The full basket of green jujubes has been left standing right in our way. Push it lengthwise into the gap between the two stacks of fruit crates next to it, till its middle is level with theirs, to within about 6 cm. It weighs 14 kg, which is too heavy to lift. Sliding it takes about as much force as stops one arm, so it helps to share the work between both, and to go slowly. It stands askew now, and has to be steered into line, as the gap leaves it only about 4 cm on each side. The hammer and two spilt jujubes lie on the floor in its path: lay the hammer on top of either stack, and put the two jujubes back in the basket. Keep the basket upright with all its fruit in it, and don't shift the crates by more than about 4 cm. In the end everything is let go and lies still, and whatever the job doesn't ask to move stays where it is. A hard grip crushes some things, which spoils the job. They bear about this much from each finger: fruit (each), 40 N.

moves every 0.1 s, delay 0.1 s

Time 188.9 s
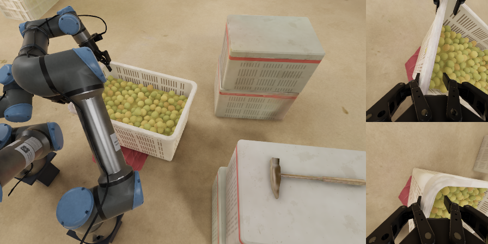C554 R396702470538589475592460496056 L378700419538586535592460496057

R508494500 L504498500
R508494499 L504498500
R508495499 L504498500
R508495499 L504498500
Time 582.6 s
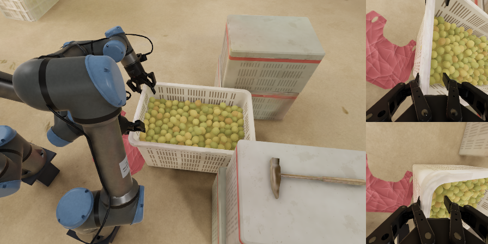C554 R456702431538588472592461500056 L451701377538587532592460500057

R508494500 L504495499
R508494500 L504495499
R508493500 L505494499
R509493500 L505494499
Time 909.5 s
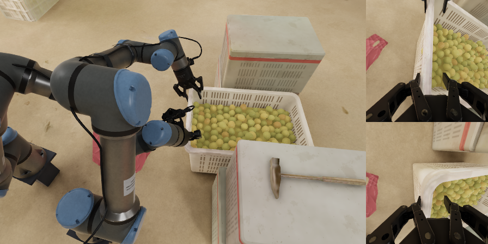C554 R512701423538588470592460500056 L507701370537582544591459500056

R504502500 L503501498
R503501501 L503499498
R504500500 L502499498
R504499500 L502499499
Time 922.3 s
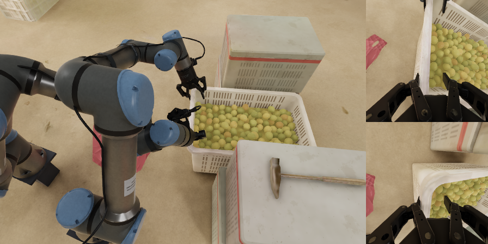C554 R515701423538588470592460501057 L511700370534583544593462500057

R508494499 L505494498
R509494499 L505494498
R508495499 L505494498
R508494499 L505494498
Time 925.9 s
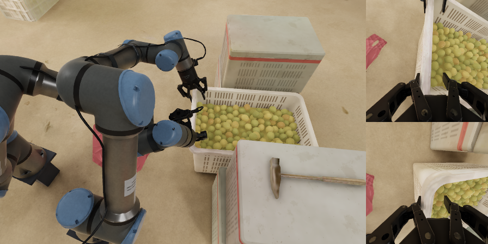C554 R516702423537588470592461501056 L512701369533584544593463500056

R497497499 L498503500
R496500499
hold
hold
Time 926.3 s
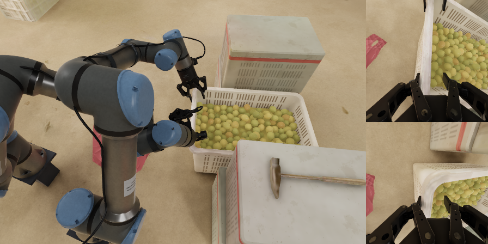C554 R515701423538588470592461501056 L512701369533584544593463500056

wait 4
R501502500500501500500 L501500500501500498500
R503503500501501499500 L501501500501500496500
R504503500 L501502500501500497500
R505504499 L500503499
R505502499 L501501498
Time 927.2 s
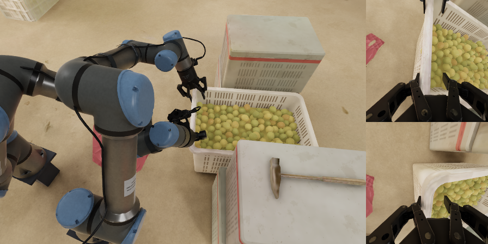C554 R516702423538588471592460500056 L512701369536582545591460500056

R504501499 L502500498
R503500499 L502499498
R503499500 L502499499
R504499500 L502499499
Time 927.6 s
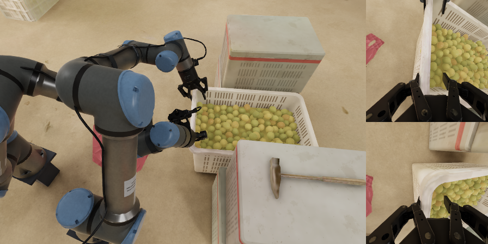C554 R517702423538588471592460500056 L512701369536582545592460500056

R505499500 L503498499
R505498500 L503498499
R506498500 L504497499
R506497500 L504496499
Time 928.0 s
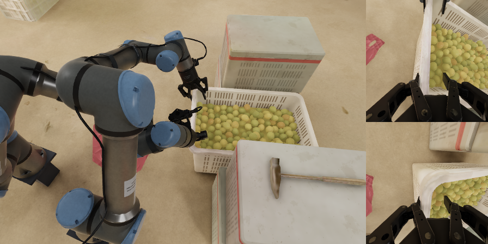C554 R517702423538588470592460500056 L513701369535582545592460500057

R506497500 L504496499
R507496500 L504495499
R507496500 L504495499
R507495500 L505494499
R507495500 L505494499
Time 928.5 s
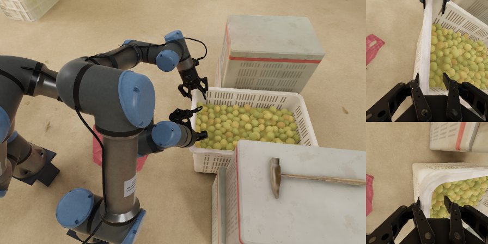C554 R517702423537588470592461500056 L513701369535583544592461500057

R508495500 L505494499
R508495500 L505494499
R508495500 L505493499
R508495500 L505493499
R508494500 L505493498
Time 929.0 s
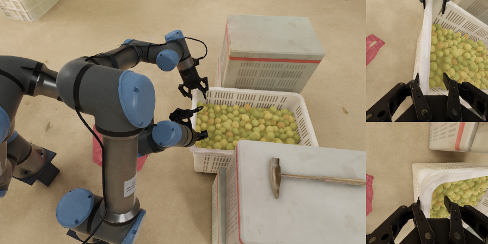C554 R517701423537588470592461500056 L513700369535583545592461500057

R508495500 L505493498
R508495500 L505493498
R508496500 L505494498
R508496500 L505494498
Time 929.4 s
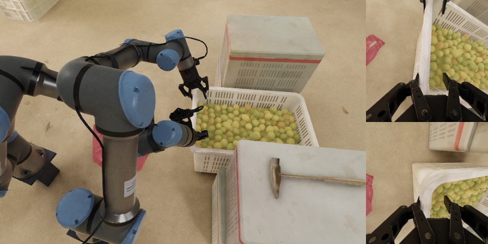C554 R517701423537588470592461500057 L513700369535583545592461500057

R508496500 L505495498
R508496500 L505495498
R508497499 L506495498
R508497499 L506495498
R508497500 L506495498
R508497500 L505495498
R508497500 L506495498
R508497500 L506495498
R509496499 L506495498
R500500500500500500500 L500500500500500500500
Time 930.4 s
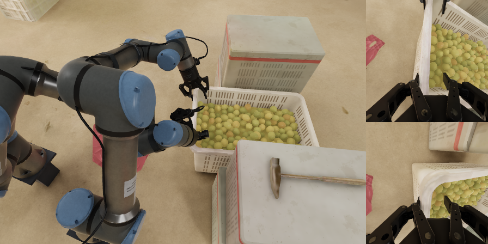C554 R517701423537588470592461500056 L513700369534583544592462500057

R500500500 L500500500
R497503499 L497497500
R494501499 L499495500
R495500501 L497500500
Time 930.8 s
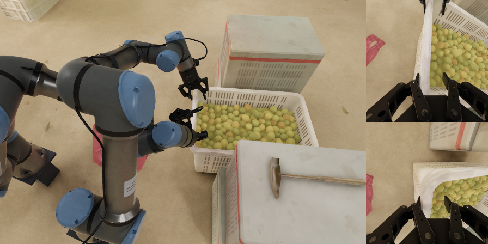C554 R517702422537588470592461500056 L512700369534583545592462500056

R497500500 L500499500
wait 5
R501500501500500499500 L501501500
R503500501500500498500 L502502500500500498500
R504500501 L502503500
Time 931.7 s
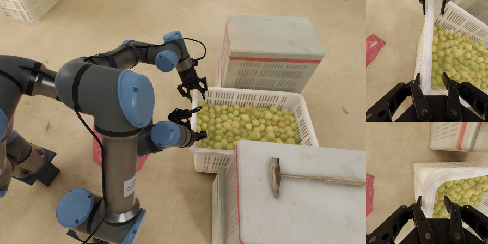C554 R516702422538588470592460500056 L512700369535582545592461500056

R503501502 L501504501
R503501502 L501505501
R504501502 L502505501
R503501500 L502503500
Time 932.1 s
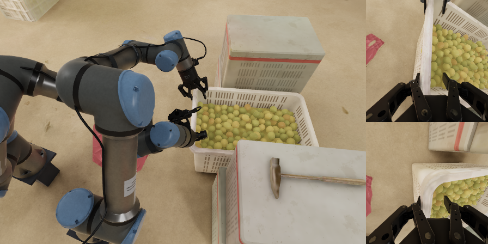C554 R517701423539587471591459500056 L512701369536582545591460500056

R503500500 L502500500
R503500500 L502499500
R504499500 L502499500
R505499500 L503499500
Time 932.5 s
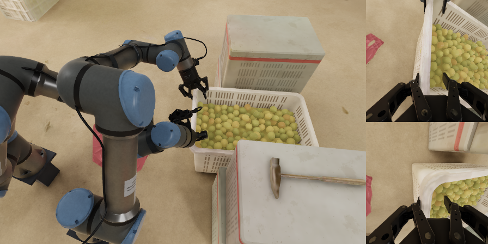C554 R518702423538587470592460500056 L513701369536582545592460500056

R505498500 L503499500
R506498500 L503498499
R507497500 L504497499
R507497500 L504496499
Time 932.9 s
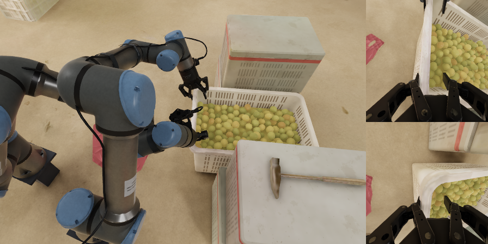C554 R518702423538588470592460500057 L513701369535582545592461500057

R507496499 L504496499
R508496499 L504495499
R508495499 L504495499
R508495499 L505495499
R508495499 L505494499
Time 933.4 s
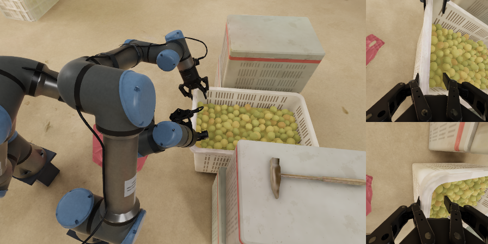C554 R518702423538588470592460500057 L513701369535582545592461500057

R509494499 L505494499
R508494499 L505493499
R509494499 L505493499
R509494499 L506493499
R509494499 L505493499
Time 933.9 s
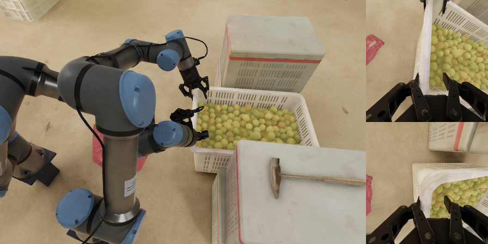C554 R518701423538588470592460500057 L514700370534583545592461500057

R509493499 L506492499
R508494499 L505494499
R508495499 L505494499
R508495499 L505494499
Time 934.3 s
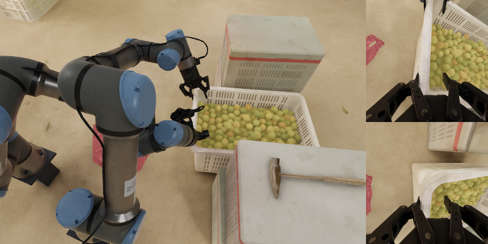C554 R518701423538588470592460500057 L514700370534583545592461500057

R508496499 L505495499
R508496499 L505495499
R508496499 L505495499
R508496499 L505496499
R508497499 L505496499
R508497499 L505496499
R508497499 L505496499
R508497499 L505496499
R508497499 L506496498
R509497499 L506496498
R509496499 L506496498
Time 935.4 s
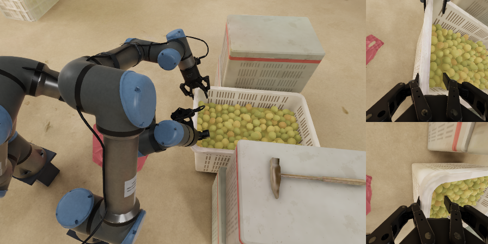C554 R519700423538588470592460500057 L515700370535582545592461500057

R500500500500500500500 L500500500500500500500
R500500500 L500500500
R498496500 L497499500
R498496499
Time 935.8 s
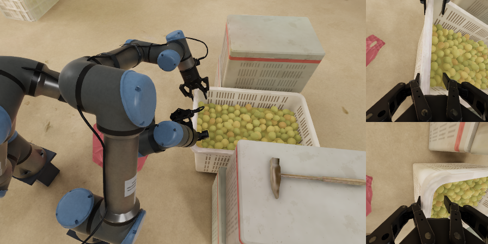C554 R518702423538588470592461500056 L513700369534583545592462500056

R497498500
hold
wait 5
R501501501 L500502501500500499500
R502502501501500499500 L500504501501500498500
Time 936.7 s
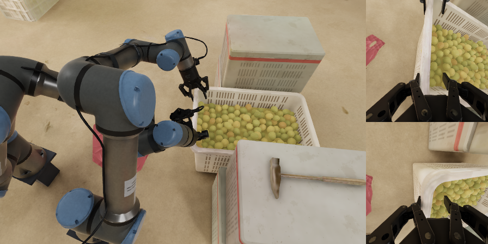C554 R518701423538588470592460500056 L513700369535582545592461500056

R503502501 L500505501
R504504500 L500506501
R503501500 L501505500
R504501500 L501503500
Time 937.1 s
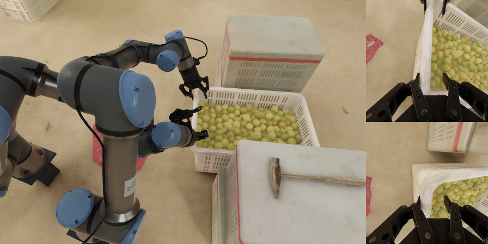C554 R518701424539588471591460500056 L513701370536581546591459500056

R503500500 L502500499
R504500499 L502499499
R505499499 L502499499
R505499499 L502499499
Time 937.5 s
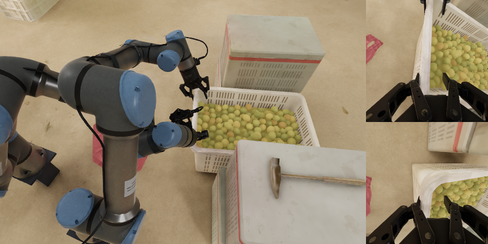C554 R519701424538588471592460500056 L514701370536581546591460500056

R506498499 L502499499
R507498499 L503498499
R507497499 L503498499
R507497499 L503497499
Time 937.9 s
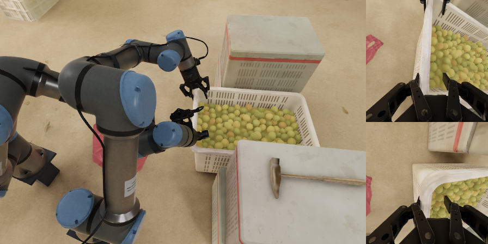C554 R519702424538588471592460500057 L514700370535582546592460500057

R507496499 L504496499
R508496499 L504496499
R508495499 L504496499
R508495499 L504495499
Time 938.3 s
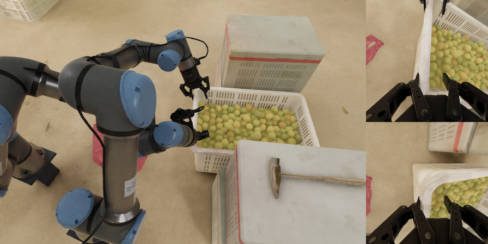C554 R519702424538588471592461500057 L514700370535582546592461500057

R508495499 L504495499
R509494499 L505494499
R509494499 L505494498
R509494499 L505494498
R508495498 L504495498
